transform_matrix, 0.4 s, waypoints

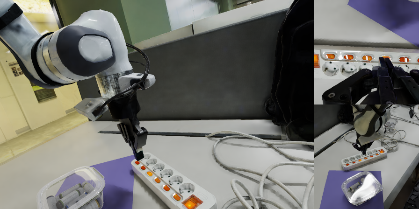R 499 -26 118, -1 -1 -100, 45 89 -2, 0. Camera 178 -322 352, 82 52 -25, 47 -85 -22
matrix: -0.892 0.453 -0.013 0.499 0.453 0.891 -0.015 -0.026 0.005 -0.019 -1.000 0.118; gripper: 0.000

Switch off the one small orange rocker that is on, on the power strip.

matrix: -0.879 0.477 -0.007 0.513 0.477 0.879 -0.001 -0.017 0.006 -0.005 -1.000 0.096
